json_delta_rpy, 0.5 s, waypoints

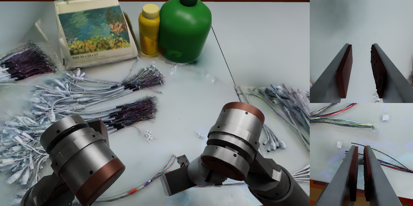R 333 -26 53, 0 0 -100, 26 -97 0, 5. L 403 208 64, 7 2 -100, 98 19 7, 19. Camera 303 87 587, 49 -7 -87, -6 -100 4

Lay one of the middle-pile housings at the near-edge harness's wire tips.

{"right": {"position": {"x": -29.6, "y": 32.7, "z": -34.4}, "rotation": {"roll": 0.0, "pitch": 0.0, "yaw": 5.0}, "grip": 0.02}, "left": {"position": {"x": 45.7, "y": 119.5, "z": 1.0}, "rotation": {"roll": 0.1, "pitch": -1.6, "yaw": 8.1}, "grip": 0.24}}
